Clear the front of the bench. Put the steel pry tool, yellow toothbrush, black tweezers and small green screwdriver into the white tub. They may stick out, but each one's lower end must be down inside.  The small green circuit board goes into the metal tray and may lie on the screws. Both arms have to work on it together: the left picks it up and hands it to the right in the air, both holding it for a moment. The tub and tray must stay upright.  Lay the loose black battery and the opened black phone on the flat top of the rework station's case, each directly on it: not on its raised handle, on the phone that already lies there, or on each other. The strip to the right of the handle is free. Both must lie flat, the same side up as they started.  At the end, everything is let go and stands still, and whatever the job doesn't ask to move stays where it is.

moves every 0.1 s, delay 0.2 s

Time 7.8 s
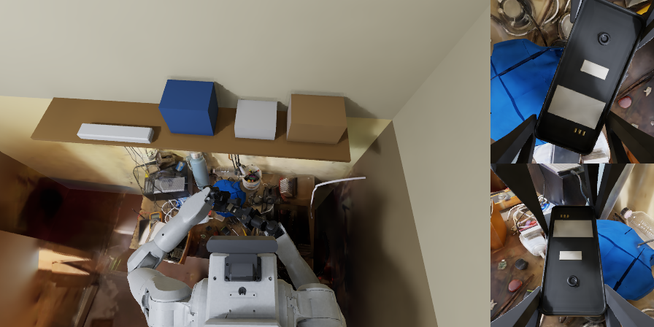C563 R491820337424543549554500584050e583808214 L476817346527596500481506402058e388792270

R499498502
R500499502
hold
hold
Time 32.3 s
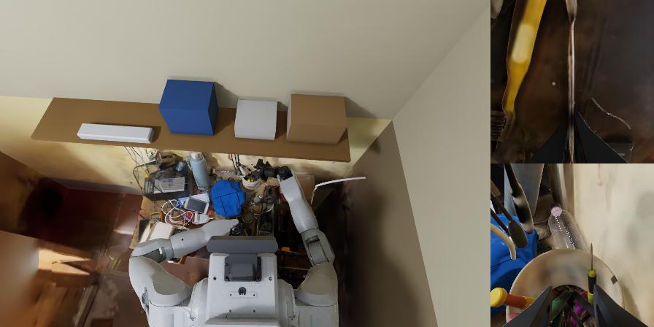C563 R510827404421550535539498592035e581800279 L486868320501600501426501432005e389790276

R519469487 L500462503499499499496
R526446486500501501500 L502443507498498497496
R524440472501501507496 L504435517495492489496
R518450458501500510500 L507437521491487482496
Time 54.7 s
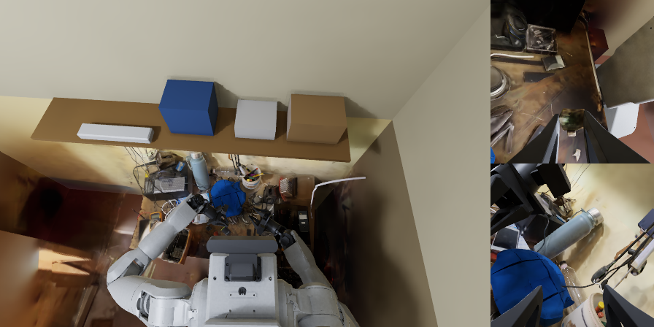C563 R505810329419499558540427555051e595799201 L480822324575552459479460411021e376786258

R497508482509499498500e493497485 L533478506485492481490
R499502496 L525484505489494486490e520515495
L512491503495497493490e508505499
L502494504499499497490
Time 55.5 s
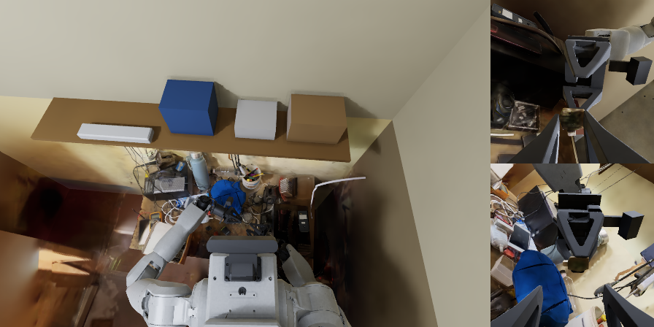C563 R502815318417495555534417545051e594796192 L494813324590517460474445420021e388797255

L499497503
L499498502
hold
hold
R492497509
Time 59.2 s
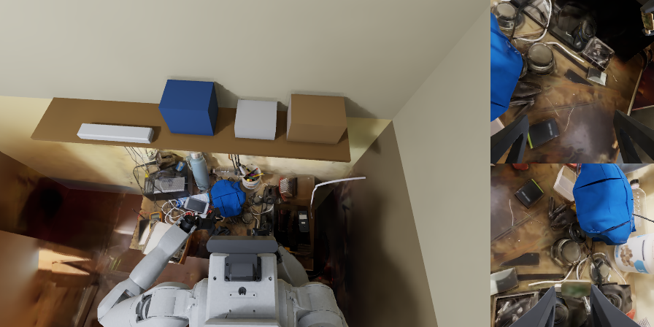C563 R512828313463577553508446584029e588799193 L470832323571568517546473415073e373785223

R521527497481511476490 L483567480509474526500e541517446
R514518503490507485490e492512528 L494549483504484515500e532514465
R512526506490507485490e487512526 L507534488499494503500
R515542499484509481490 L506521504
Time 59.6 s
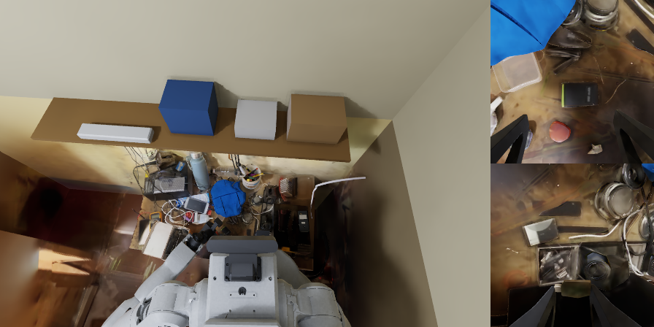C563 R519837310494594534507466594029e586805206 L463853317538582543573502431073e379787209

R509544503488506487490 L501510512
R506529513498502495490e469507493 L501504506
R504513507e475503485 L505498500e498500504
R497510494e483502486 L504499499e497499504
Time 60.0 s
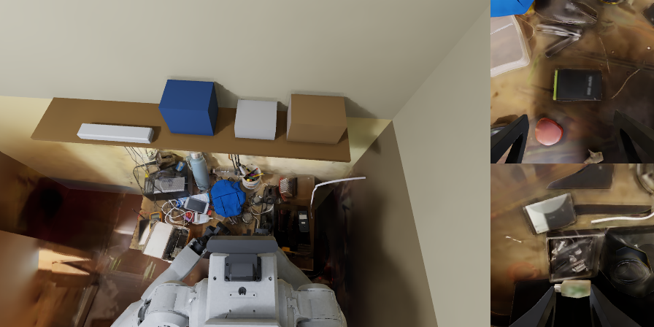C563 R524850312513597522510477597029e581808213 L463858319538582543573502432073e383790207

R494505492 L503499500
R500501498 L500499503
R501502499 L500499502
hold
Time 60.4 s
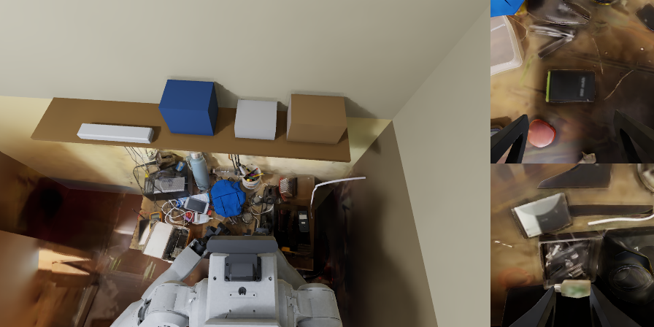C563 R523852311513597520510478597029e576809210 L464858318539582543573501432073e383790207

hold
hold
R502511501 L508512507500501500500
R502522503 L516524514
R503527504e473502485 L515524516
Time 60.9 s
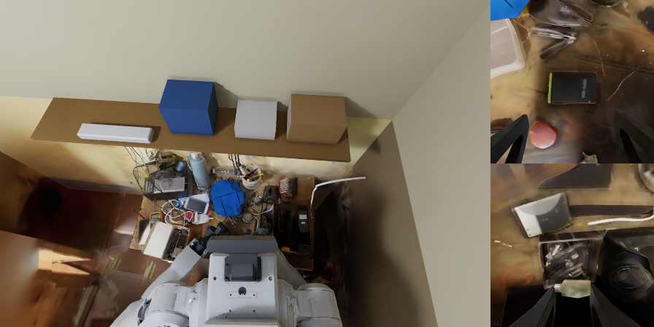C563 R523854310513597520510479597029e575809209 L465858319539581543573501432073e384791209

R502526503e466502482 L513516514
R495521499 L508509509
R492517495497500502490 L505508504e502504509
R499510500e483500493 L504507501e500502507
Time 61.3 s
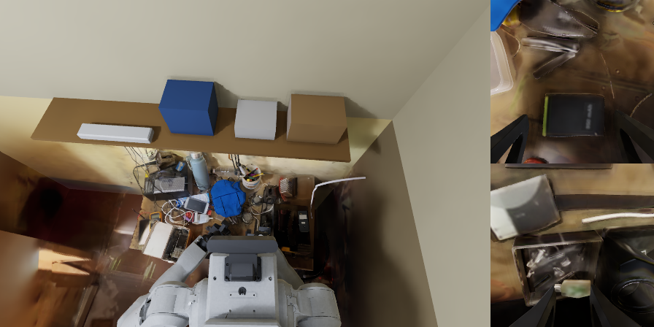C563 R525863313514597521510478597029e569809206 L469866324539581543573502432073e388795213

R501507503e481500492 L503506500
R496504501501501501514 L499505500499500501460
R492503495499500502513 L498504501499500501460
R498501497500500501512 L501503498499501500460
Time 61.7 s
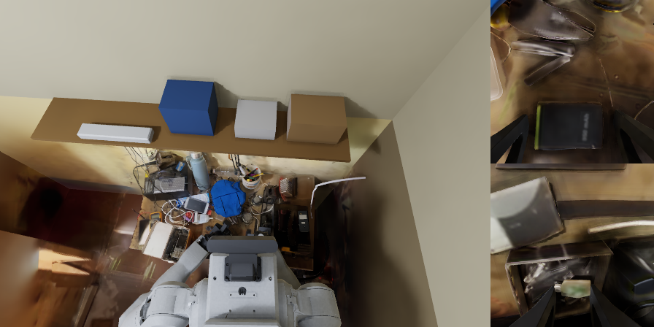C563 R526866314514597520510479597029e564810205 L470868325538581544573503432060e388796215

L501503497499501500460
L501503497499500500460
R498500499 L501503497499500500460
L501503497
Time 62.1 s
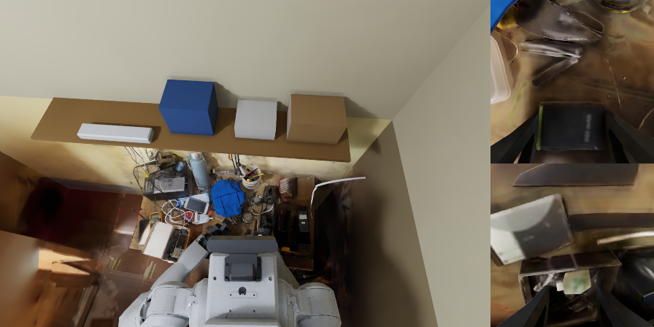C563 R526867313513597519510479597040e563809204 L470868325538581544573502432056e388796216

R498487498 L500496496499504500490
R496475495 L501489495499508500490
R495455495501502504500 L502472491499516500490
R497468498502502504500e498498494 L498475497501511501490e473484516
R500486500e507499501 L495483506503504501490e485491509
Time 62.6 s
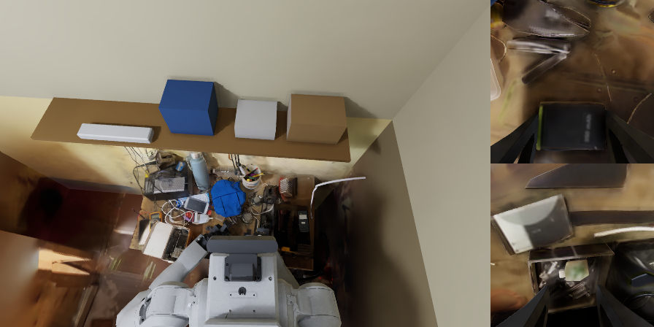C563 R523858311511598519511480597040e563809203 L472866321544582536565499424056e384794218

R501477497501503503500 L496478503502509501490
R502476499501503502500e514500505 L501480498500509500490e483488513
R499484502502502502500e518500510 L498485501501505501490e488491509
R502475504503506508500 L501477506503509501490
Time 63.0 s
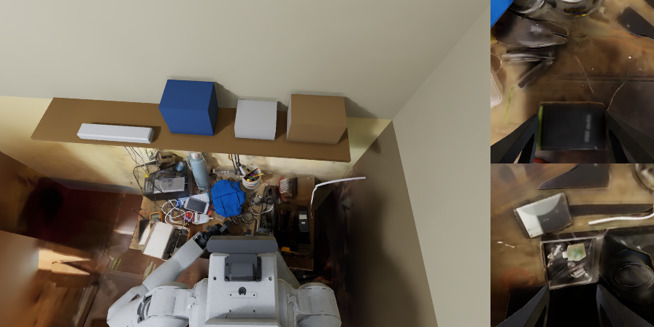C563 R523848310507598521515478596040e566809202 L472858318549582529554498416056e377789223

R506450508506511516500 L512464496501518500490
R511434514509515522500 L519455496501522500490
R510439511508515524500e458497476 L520454506504521501490
R524452514508515524500e451497478 L527458506504520501490
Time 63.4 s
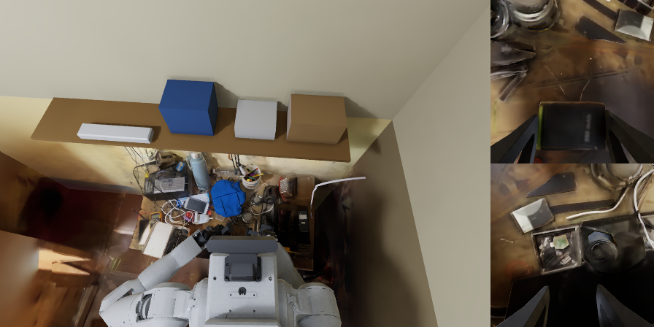C563 R525832314491596528531476592040e566808201 L476849315553583519537498407056e371785232

R535455520509517528500e452498486 L533461500502520500490
R549462524509518527500e467500497 L537461500502520500490e506501547
R553473526508515523500 L540460501502520500490e511503550
R554484526506513520500 L545459503503520499490e517506554
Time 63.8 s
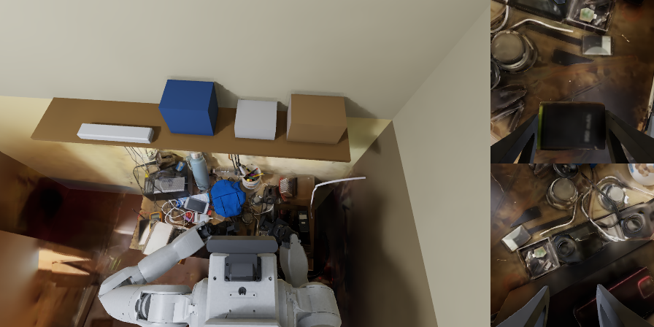C563 R538815321468585543556481580040e555808197 L485838313555583506513498401056e369783246

R553489528506512519500e500508523 L549458501503521499490e523507557
R552490529506511518500e509508526 L553460499503521499490e529509559
R557491528506511516500 L556460498502521499490e535510561
R547493524505509513500 L557464498502520499490e540511558
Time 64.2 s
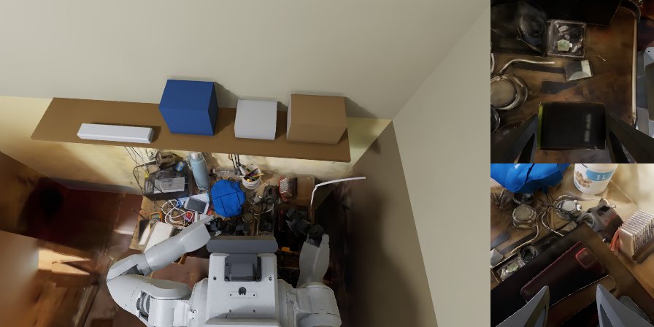C563 R560810330454569556573493568040e551810204 L498829312555584494492499400056e375784261

R530493520504506511500e511504519 L558467498502518499490e543511555
R510495511502502506500e516501505 L555475498503514499490e543511547
R507499504 L550480497503510498490e540510536
R502500500 L543488496502506498490
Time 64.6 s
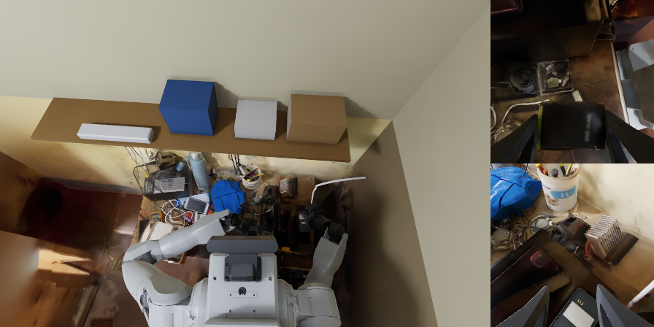C563 R574807337451558565580500561040e554812211 L516820309552584483470499405056e387788277

L539495494500504499490
Re507499495 L538501493
Re508498495 L539501492
L540501492
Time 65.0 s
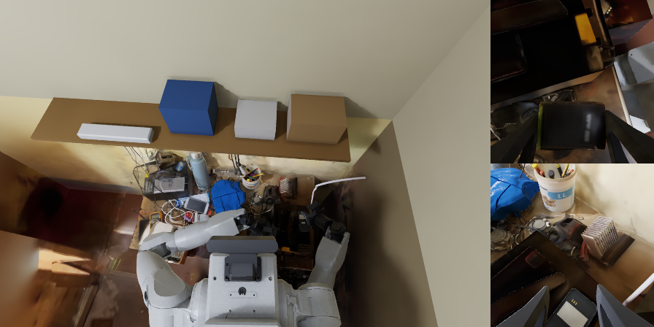C563 R575807337452559565580499560040e557812210 L530820306550584479464499407056e401792285

L540502492
L533501494e531514497
L526499495e525512495
L514498496
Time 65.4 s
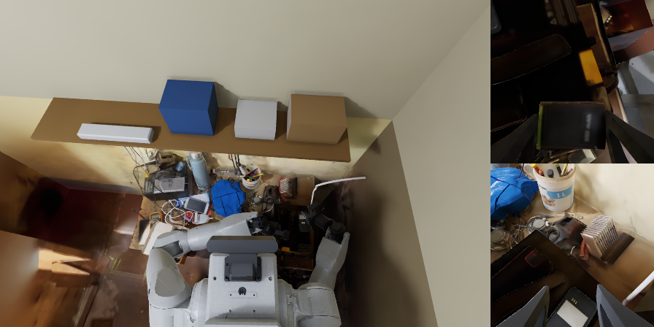C563 R575807337452559565580499560040e558811210 L544822303550584480463500407056e412796287

L506497498
L501497500
L501497500
L501497500
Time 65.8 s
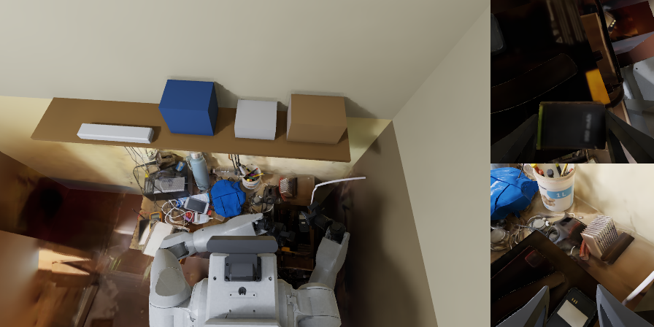C563 R575807337452559565580499560040e558811210 L547822302551584481464500407056e417799285

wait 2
L503513501
L506527501501499499490
L505529500
L502523496
L502514497
L502509500e505506489
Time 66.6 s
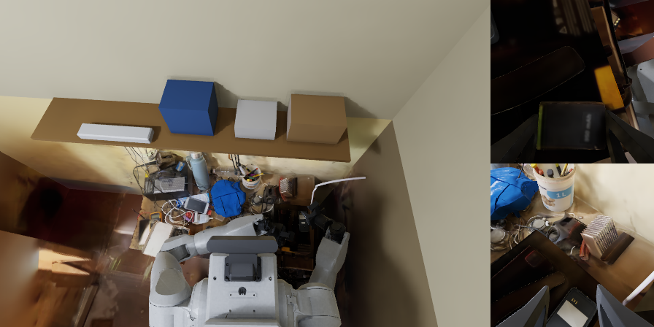C563 R575807337452559565580499560040e559811210 L548831302551583480465499406056e417800282

L502504500500501499514e505506491
L502502498499501499512
L502501496499501500511
L501501497
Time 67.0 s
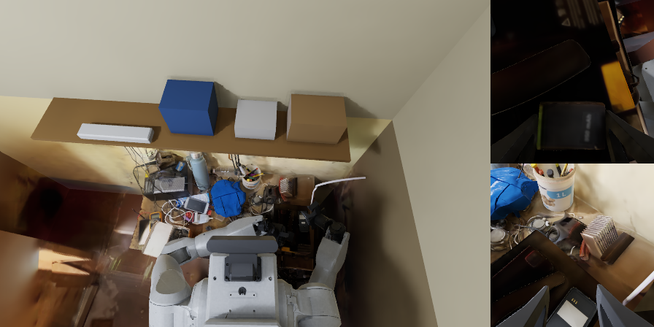C563 R575807337452559565580499560040e559811210 L548833304552583482465502406065e418802279

L501501498
L501501498
hold
L501487498
L500473499
L485455505
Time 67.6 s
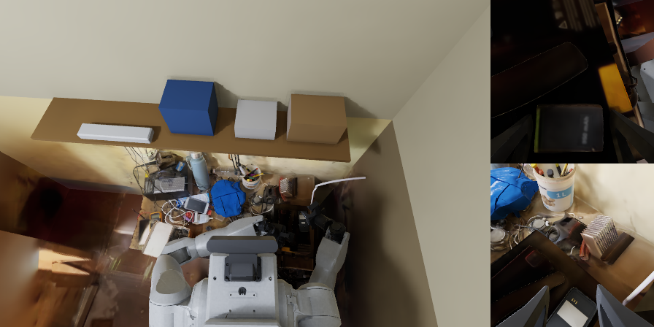C563 R575807337452559565580499560040e559811210 L548833303552583481465501406066e417801280

L470444514
L464454519e473486509
L467470518502498501500e477490502
L483489506
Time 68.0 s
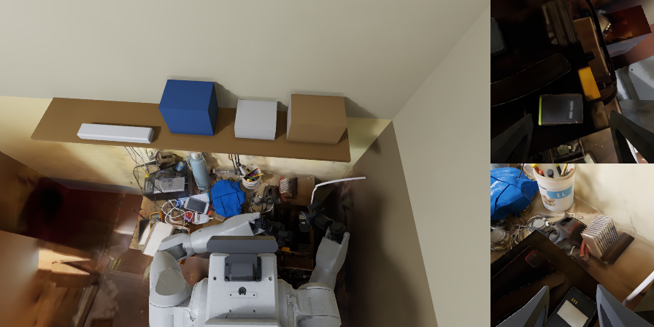C563 R575807337452559565580499560040e559811210 L541813305552583479463501407066e414798284

L494498495
L498500499
hold
hold
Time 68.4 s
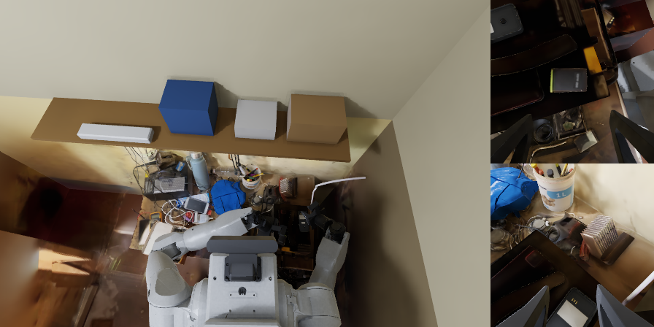C563 R575807337452559565580499560040e559811210 L536811307552583481464501407066e410796285

hold
hold
hold
hold
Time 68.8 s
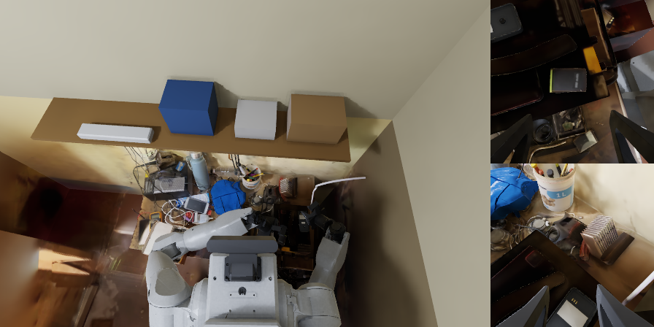C563 R575807337452559565580499560040e559811210 L536811307552583481464501407066e410796285

hold
hold
hold
hold
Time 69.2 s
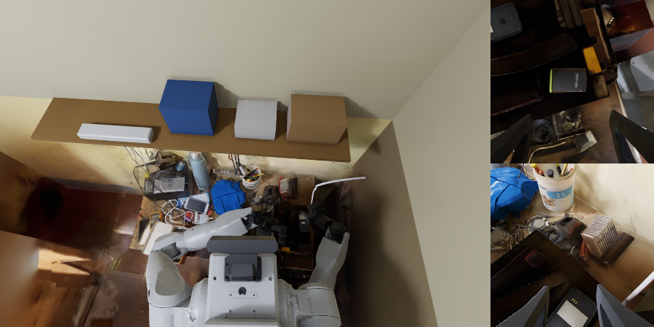C563 R575807337452559565580499560040e559811210 L536811307552583481464501407066e410796285

hold
hold
hold
hold
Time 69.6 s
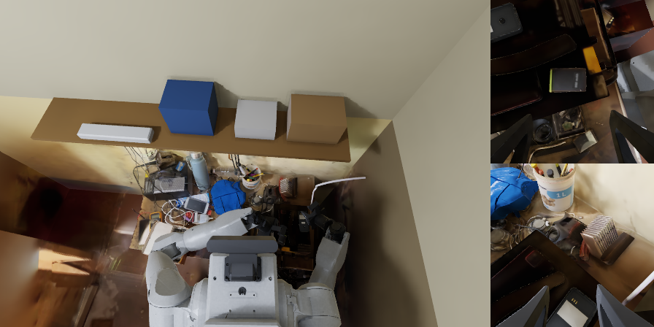C563 R575807337452559565580499560040e559811210 L536811307552583481464501407066e409796285

done
